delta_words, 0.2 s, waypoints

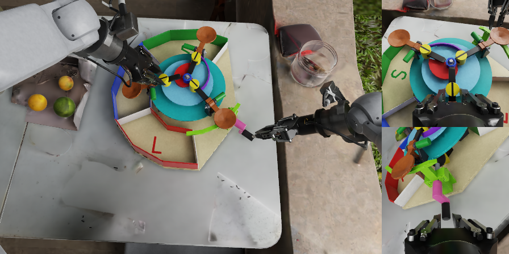R 187 848 314, -74 67 7, 52 50 69, 21. L -76 750 434, 51 86 8, 16 0 -99, 26. Camera 896, 0 93 37, 100 0 0

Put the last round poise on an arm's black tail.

R right 0 close 1 L right 3 down 3 tipnear 1 tipleft 6 close 26
